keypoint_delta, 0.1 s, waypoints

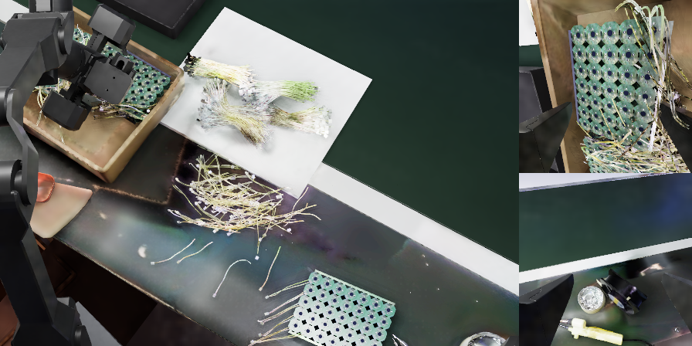R 319 691 80, 54 63 56, 72 -1 -69, 86. L -240 924 588, 22 90 37, -50 43 -75, 82. Camera 975, 0 91 41, 100 0 0

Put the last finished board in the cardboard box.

R500500500496501503503500497 L496488495498503496503499503
